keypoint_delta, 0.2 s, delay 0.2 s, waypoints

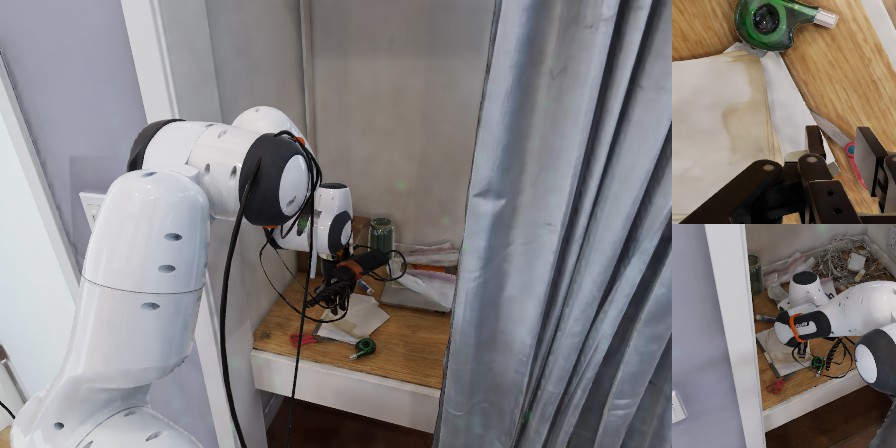R -8 637 817, 2 100 0, -75 1 -66, 25. Camera 767, -1 43 90, 100 2 0

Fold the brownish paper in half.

R512516521499501509499501496
